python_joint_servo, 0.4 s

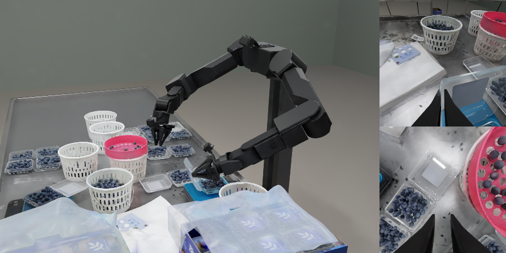R joints -63 5 75 -68 -61 -19 71, 544 64 169, 26 22 -94, 64 -77 -1, 21. L joints 39 -66 -75 87 75 0 11, 485 354 145, 85 -38 -36, -37 -92 8, 4. Camera 997 1681 858, -33 -88 -34, -94 35 0
right.servo_j([-1.102, 0.089, 1.309, -1.187, -1.061, -0.332, 1.232])
right.gripper.move(0.021)
left.servo_j([0.683, -1.152, -1.302, 1.521, 1.315, -0.008, 0.187])
left.gripper.move(0.004)

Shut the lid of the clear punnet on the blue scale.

right.servo_j([-1.175, 0.118, 1.264, -1.075, -1.096, -0.232, 1.216])
right.gripper.move(0.022)
left.servo_j([0.630, -1.168, -1.301, 1.542, 1.274, 0.013, 0.326])
left.gripper.move(0.001)
